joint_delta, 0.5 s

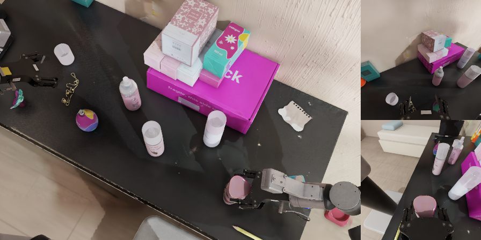R joints 57 55 -71 -101 40 11 62, 329 -26 134, -21 79 -57, 97 25 0, 55. L joints 42 60 -62 -90 -32 32 -72, 367 535 229, 70 -39 -60, -48 -88 0, 70. Camera 120 31 1030, 32 17 -93, 46 -89 0

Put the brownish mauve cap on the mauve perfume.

R498497499504500493499459
